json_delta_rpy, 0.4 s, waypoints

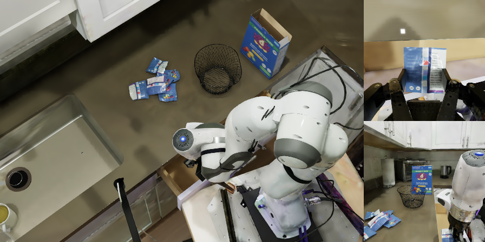R 228 197 -20, 11 -30 -95, 31 -89 32, 64. Camera -312 486 1575, 40 -15 -90, -34 -94 0

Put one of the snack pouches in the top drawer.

{"arm": {"position": {"x": 11.9, "y": -21.1, "z": -81.1}, "rotation": {"roll": 0.3, "pitch": 0.4, "yaw": -1.3}, "grip": 0.27}}
